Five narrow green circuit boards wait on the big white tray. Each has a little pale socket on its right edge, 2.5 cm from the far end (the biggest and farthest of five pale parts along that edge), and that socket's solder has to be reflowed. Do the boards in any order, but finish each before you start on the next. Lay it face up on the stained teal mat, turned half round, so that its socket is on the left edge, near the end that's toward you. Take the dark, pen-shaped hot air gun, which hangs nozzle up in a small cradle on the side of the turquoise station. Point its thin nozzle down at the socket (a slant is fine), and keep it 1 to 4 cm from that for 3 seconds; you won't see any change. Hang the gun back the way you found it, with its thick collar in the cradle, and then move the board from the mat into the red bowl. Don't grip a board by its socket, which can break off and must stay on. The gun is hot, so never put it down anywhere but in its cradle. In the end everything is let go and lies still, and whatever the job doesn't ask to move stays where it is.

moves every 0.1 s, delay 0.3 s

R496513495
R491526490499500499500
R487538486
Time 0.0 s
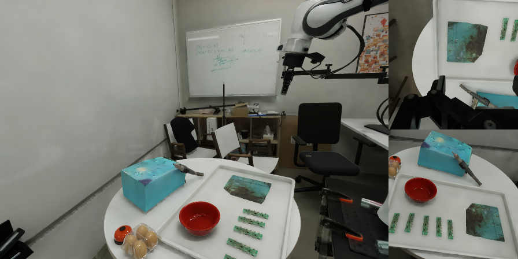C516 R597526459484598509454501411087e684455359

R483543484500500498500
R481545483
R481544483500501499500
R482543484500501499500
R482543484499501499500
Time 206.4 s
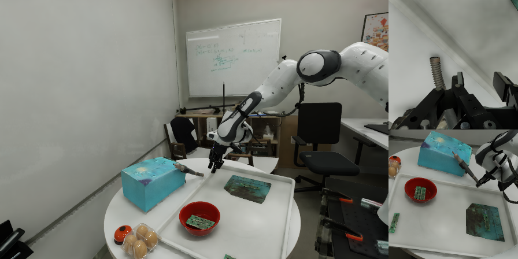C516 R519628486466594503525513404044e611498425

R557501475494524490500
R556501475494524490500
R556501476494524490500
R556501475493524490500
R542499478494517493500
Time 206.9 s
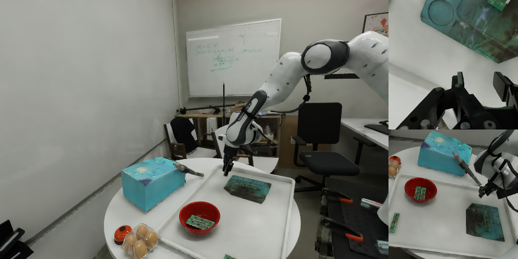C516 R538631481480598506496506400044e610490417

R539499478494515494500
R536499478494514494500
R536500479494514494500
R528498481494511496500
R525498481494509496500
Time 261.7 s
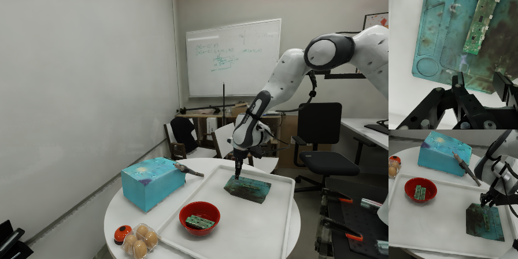C516 R552634475490599503473501404044e609486413

R524493488498510496500
R523493488498510496500
R522493489498509497500
R520493489498508497500
R520493489498508497500
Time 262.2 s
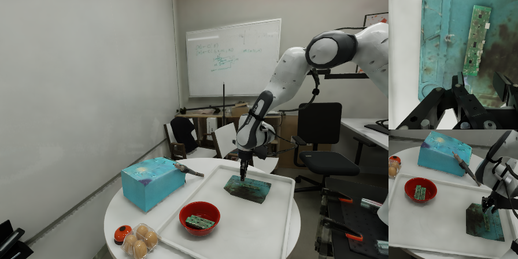C516 R560635473496600502461500408044e609484410

R519493490499508497500
R518493490499507498500
R515493490499506498500
R513492491499505499500
R511491492499504499500
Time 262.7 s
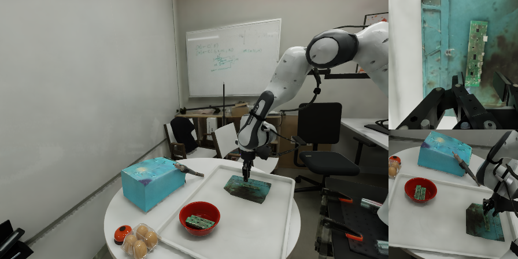C516 R564635472499600501455500411044e609484409

R510491493499503499500
R510491493500503499500
R510492493
R508493493
R505494495
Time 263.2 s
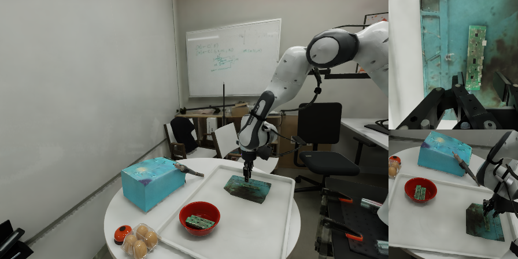C516 R565635471500600500453500412044e609483409

R503497497
hold
hold
R499502502
R499502503
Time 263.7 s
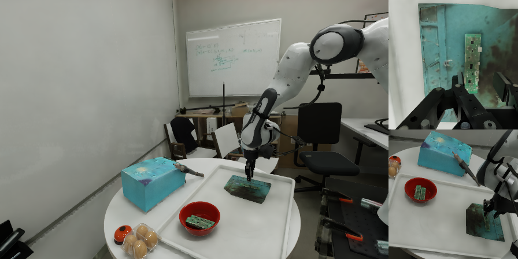C516 R568633469500600500451500413044e610481407

R499502503
R498502503
R498502503
R498502502
R498502503
R498502503
R499511502
R500518502
R500520501
R499522501
R497521501
R496519501
R496517501
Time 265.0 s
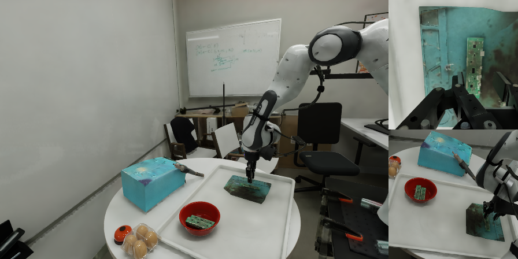C516 R569636469501600500451501413044e609482408

R496516501
R496515501
R496513501
R495512501
R495511501
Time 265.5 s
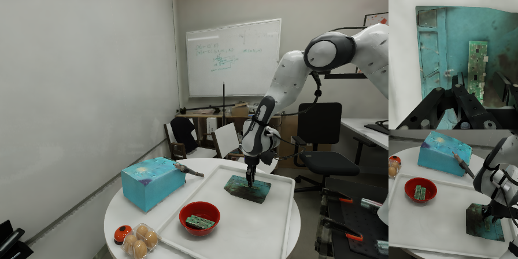C516 R569641469502600501451502413044e607486409

R495509501
R496507501
R496506501
R496505500
R496504500
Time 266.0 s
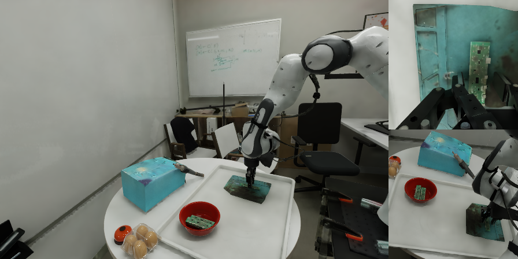C516 R569643469502600501451502413044e606488411

R496504500
R497504500
R498503501
R499502501
hold
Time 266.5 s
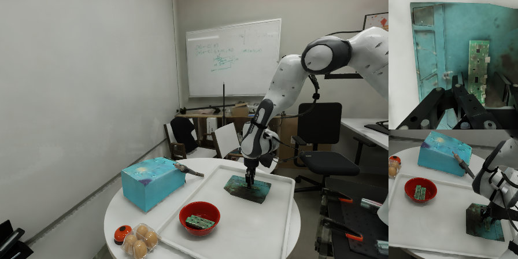C516 R568644469501600501450501413044e606488411

hold
hold
hold
hold
R501499499500500500460
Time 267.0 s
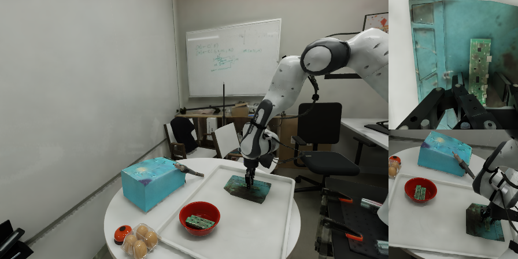C516 R568645470500600500451500413044e606489412

R501499499500500500460
R501499499500500500460
R501499499500500500470
R501498499500500500475
R501496499500500500475
R497485496500500500475
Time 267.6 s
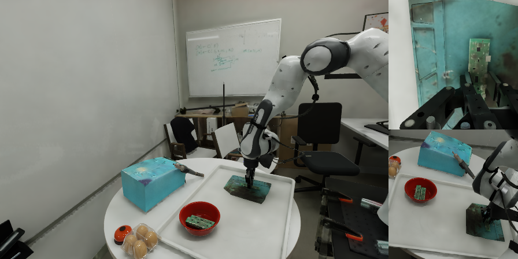C516 R568645469500600500451500413025e606489412

R493473492
R488461487
R487452482
R487451476
R487453472498501498490
R485462467498501497490
R483471465499501496490
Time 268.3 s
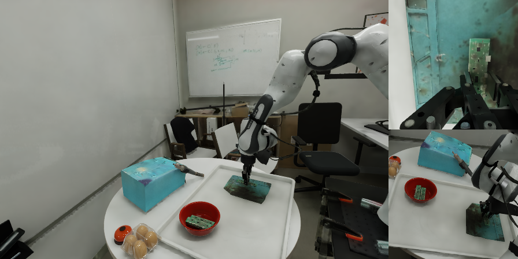C516 R562637468498600501452500412025e607485408

R480481464500501496490
R478488464500501496490
R478492465500501496490
R477494467500502496490
R475494470500502496490
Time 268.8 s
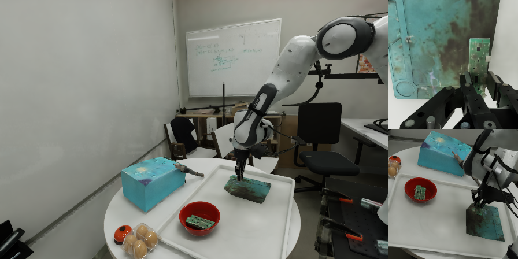C516 R550627457497600500452499412025e607478400

R473494471500502496490
R471495473500501496490
R470497473500501496490
R469500474501501496490
R469502474501501496490
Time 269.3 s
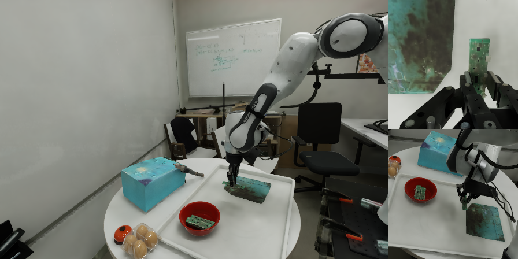C516 R539626444497600499452498412025e604478393

R468503473501501496490
R468503473501502496490
R467503473501502496490
R467503473501502497490
R467503474501501497490
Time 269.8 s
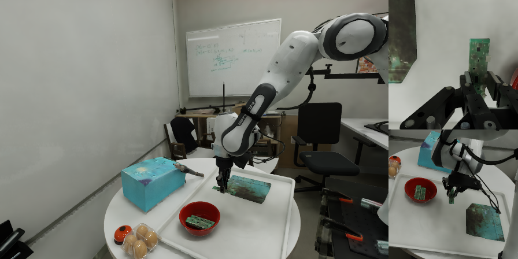C516 R525625431497600499452498412025e600481387

R467503474501501496490
R466503474502501496490
R465503474502501496490
R466506474502501496490
R468508476502501496490
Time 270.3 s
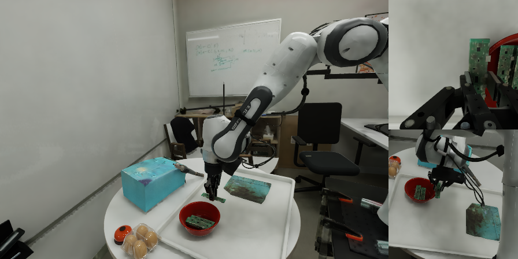C516 R513625420497600498452497412025e596484383

R477508485502502496490
R486515493502502496490
R493520499502502496490
R496522502502501496490
R498521502502501497490
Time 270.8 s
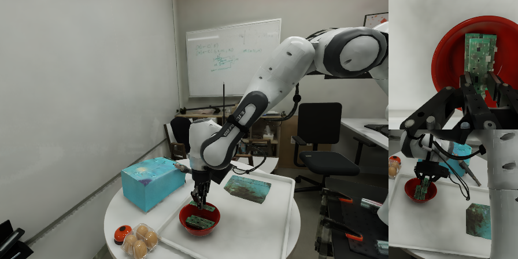C516 R501626409497600498452497412025e591490379

R499518503502501497490
R499515503502501498490
R499512504502502499490
R498509504
R499508504
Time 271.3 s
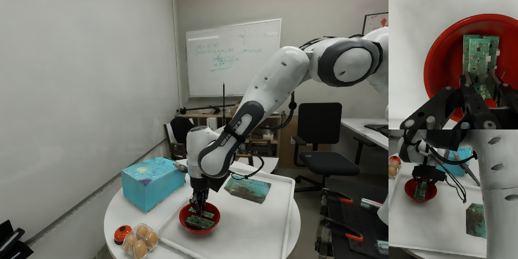C516 R500633408499600498452498412025e588495378

R501508503
R501508503
R501506502
R501504502
R500503502
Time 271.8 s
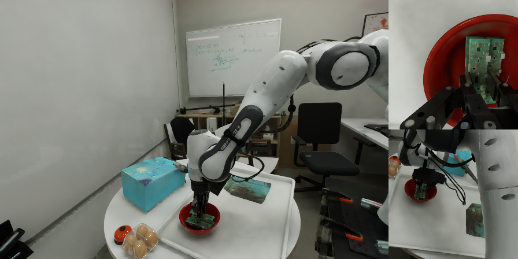C516 R501636409499600498452498412025e588496379

R500502502
R500502502
R500502502
R500501502
R500501502
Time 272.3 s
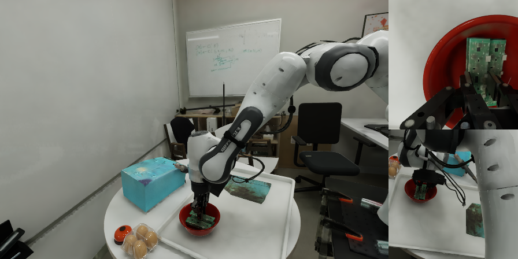C516 R501637409499600499452498413025e587497379

R499500502
R499500502
hold
hold
hold
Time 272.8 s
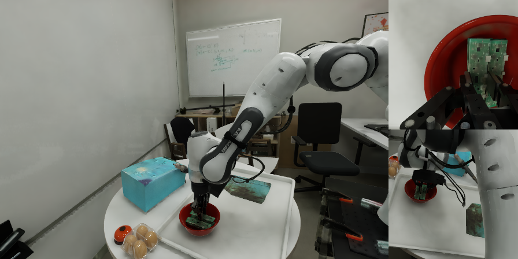C516 R501637409500600500450500413025e587497379

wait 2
R500500499500499499514
R500500499500499499513
R501500499500500499513
R501500499500500499506
R502499499
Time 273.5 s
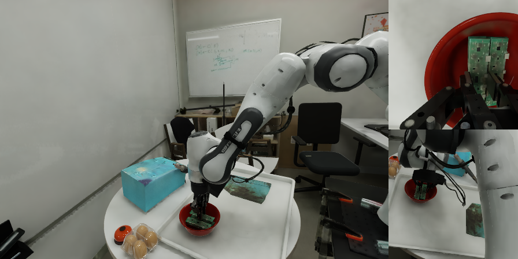C516 R501637409500600500451500413029e587497379

R502498500
R501482500
R501466500
R502444500500500500512
R504428500500500500512
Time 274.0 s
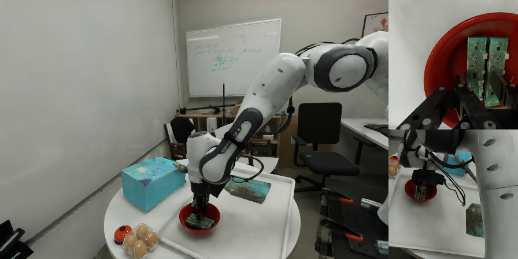C516 R501637409500600500451500413038e588496379

R508418500500500499540
R512415498500501499531
R516424497500501499536
R517435495500501499527
R518458495500500499517
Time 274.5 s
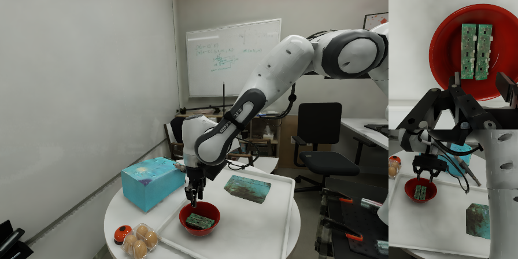C516 R497619410499600500451499413056e592489379

R517478496500500499507
R515492496
R514498497
R512498497
R511497498
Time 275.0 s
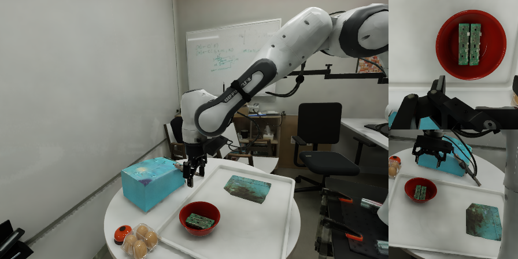C516 R498599410499600499451499413087e599479378

R509496498
R506495498
R503496499
R501498500
hold
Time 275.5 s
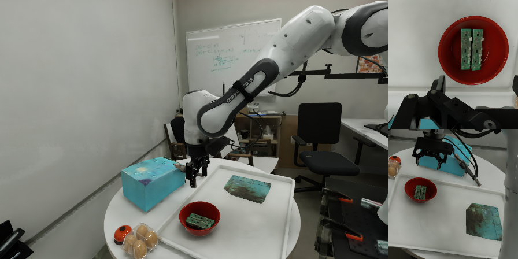C516 R501600410501600499451500413087e600478377

R498502501
R497502501
R497502500
R497501500
R497502500
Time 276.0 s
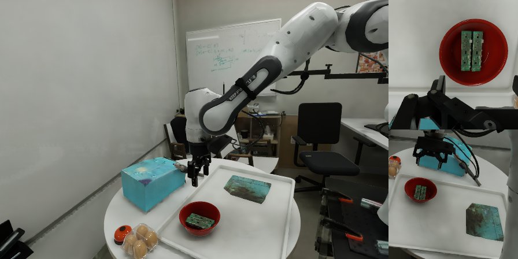C516 R502599409501600499451500413087e601476377

R498502500
R498502500
R498502500
R498502500
R498502500
R498502500
R498501500
R498501500
R498500500
R498500500
R498500500
R498500500
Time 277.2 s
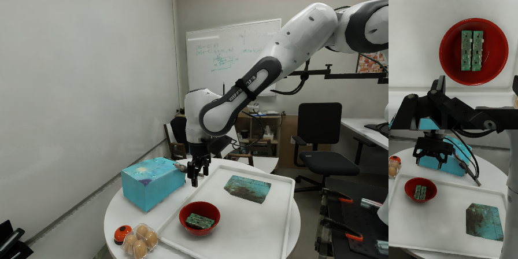C516 R502599409500600500451500413087e601477377

hold
hold
hold
hold
hold
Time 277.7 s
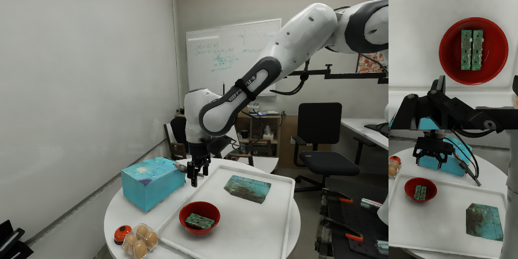C516 R501599409500600500451500413087e601477377

done
